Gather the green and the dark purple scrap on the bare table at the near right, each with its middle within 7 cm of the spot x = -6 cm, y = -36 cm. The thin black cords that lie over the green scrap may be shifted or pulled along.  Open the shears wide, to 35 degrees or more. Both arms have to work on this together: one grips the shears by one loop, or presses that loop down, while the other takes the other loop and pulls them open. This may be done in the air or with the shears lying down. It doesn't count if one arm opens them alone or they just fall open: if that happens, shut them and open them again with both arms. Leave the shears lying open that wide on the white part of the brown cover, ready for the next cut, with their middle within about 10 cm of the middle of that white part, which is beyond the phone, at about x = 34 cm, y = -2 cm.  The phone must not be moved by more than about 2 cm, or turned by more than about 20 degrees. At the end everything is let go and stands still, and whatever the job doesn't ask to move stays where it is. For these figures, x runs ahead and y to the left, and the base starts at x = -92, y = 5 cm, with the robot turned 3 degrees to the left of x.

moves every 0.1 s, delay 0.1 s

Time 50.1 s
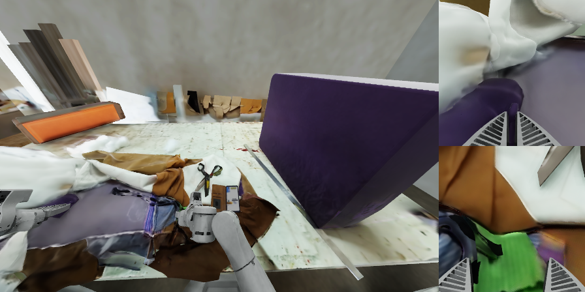C533 R457667332463580548593533516085e533603226 L333631322484570570599515508008e388542194 E500533

hold
hold
hold
hold
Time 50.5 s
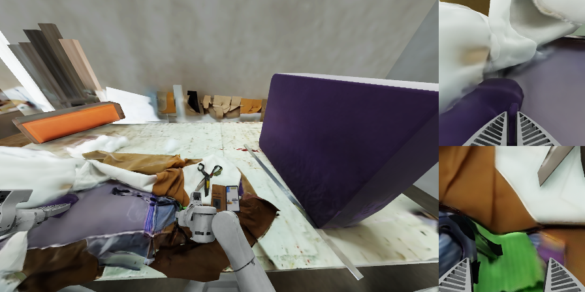C533 R457667332463580548593533516085e533603226 L333631322484570570599515508008e388541194 E500533

R500495499 L504487499502503497500
R501488498 L508473498505507494500
R500490498 L503482496503504496500
R504487495 L502483494503503496500
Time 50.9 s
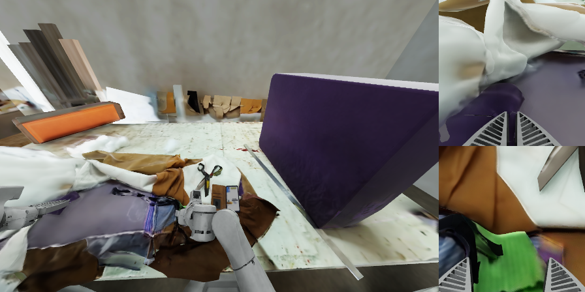C533 R458664333464580549593532516085e532602226 L335625322491568573599510502008e388540192 E500533

R511481494 L507474495504506494500
R515475494 L507469495506507493500
R516474493 L508469495506507493500
R509484495e489492492 L504481496503503496500
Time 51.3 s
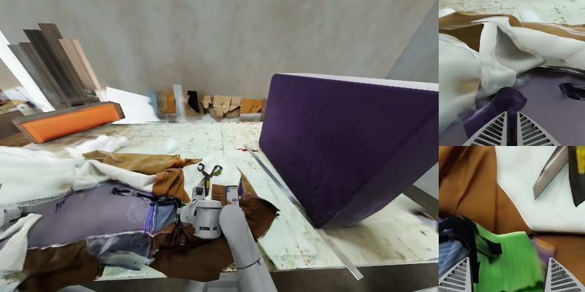C534 R462657332464580549593532516085e531601224 L338616321501564577600504495008e389537191 E500533

R502495497e493495495 L500495498
R500501498
R502502499
R502502499
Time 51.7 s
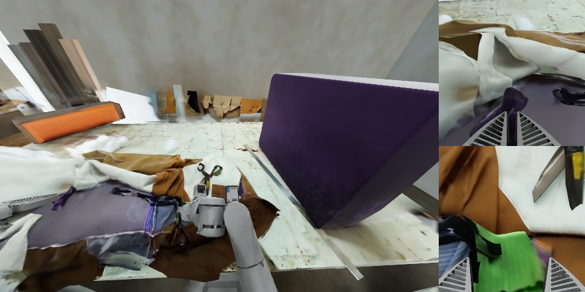C534 R463652331463580548593533517085e528599223 L339611320505562578600501492008e389536190 E500533

R502502498
R501501499
hold
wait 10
R515497499504497500500 L508499501501501500500
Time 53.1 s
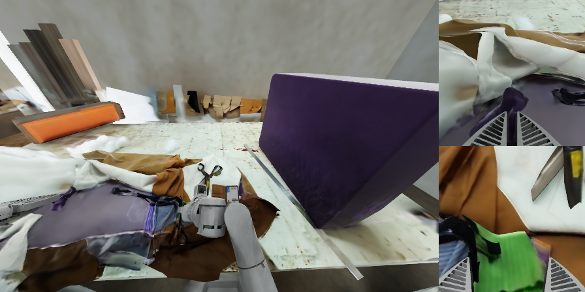C534 R464653330463580548593533516085e529599222 L339611320506562578600501492008e389536190 E500533

R529494499508493501500 L517499501
R537493497509491500500 L522500501501502499500
R524497497506494499500 L514501500
R522497496506494500500 L514501500
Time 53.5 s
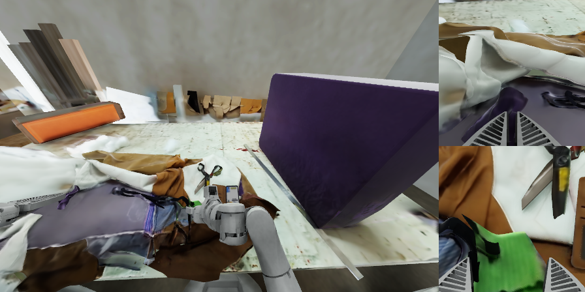C534 R473650331459575552591532525085e539604221 L344611321507561579600500491008e390537188 E500533

R528494496508493501500 L519500501501502500500
R537494497510492500500 L523500501
R523497496506494500500 L514500500
R523499493504496499500e551499498 L514500500500501500500
